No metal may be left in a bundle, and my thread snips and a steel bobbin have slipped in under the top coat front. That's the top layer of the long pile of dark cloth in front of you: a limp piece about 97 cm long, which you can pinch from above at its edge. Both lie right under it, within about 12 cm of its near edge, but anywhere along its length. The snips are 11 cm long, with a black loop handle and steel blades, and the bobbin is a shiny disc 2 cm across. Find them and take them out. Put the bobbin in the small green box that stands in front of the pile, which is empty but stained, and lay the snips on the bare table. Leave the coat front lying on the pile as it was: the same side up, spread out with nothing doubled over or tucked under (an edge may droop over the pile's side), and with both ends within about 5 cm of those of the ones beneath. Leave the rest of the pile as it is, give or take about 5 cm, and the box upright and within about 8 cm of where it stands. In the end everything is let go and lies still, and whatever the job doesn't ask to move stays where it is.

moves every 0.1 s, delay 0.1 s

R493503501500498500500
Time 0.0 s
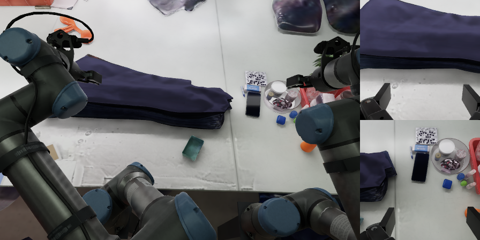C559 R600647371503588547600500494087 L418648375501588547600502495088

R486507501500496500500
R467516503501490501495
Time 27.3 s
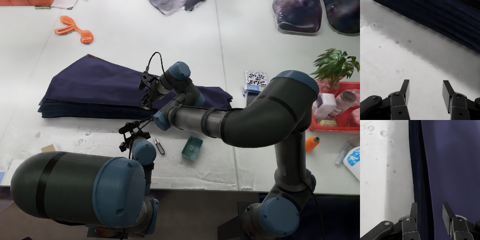C559 R452719404440580507512500599034 L443734364466576555585500552044

R538470536
R543472542
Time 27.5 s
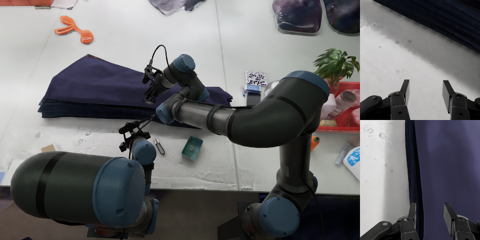C559 R458713408441580507512501599037 L443734364466576555585500552044

R548473547
R547473547
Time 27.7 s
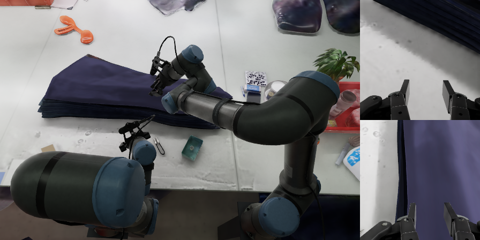C559 R466709416440580507512501599037 L443734364466576555585500552044

R543476543
R538479539
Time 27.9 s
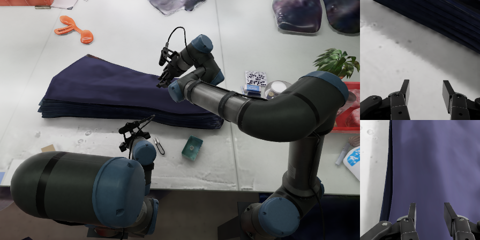C559 R474704424440580507512500599037 L443734364466576555585500552044

R527487527
R518491518
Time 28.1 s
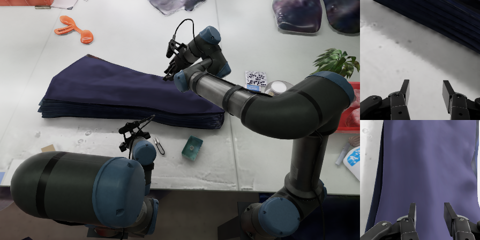C559 R481700431440580507512500599037 L443734364466576555585500552044

R507497507
R503498504
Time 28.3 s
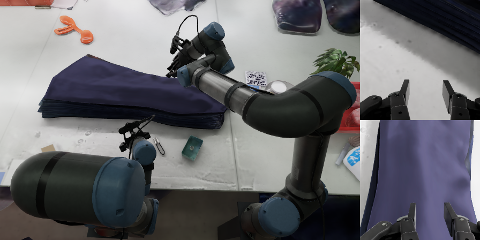C559 R484699433440580507512500599037 L443734364466576555585500552044

hold
hold
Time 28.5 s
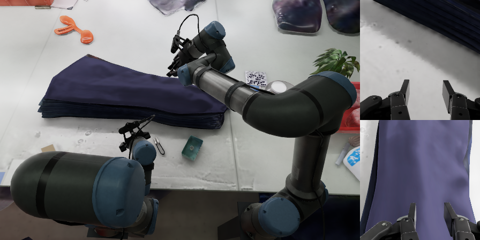C559 R484699434440580507512500599037 L443734364466576555585500552044

hold
hold
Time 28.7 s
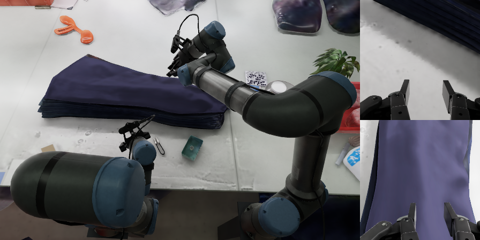C559 R484699434440580507512500599037 L443734364466576555585500552044

hold
hold
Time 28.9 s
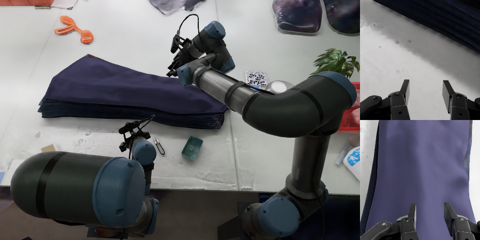C559 R484699434440580507512500599037 L443734364466576555585500552044

hold
hold
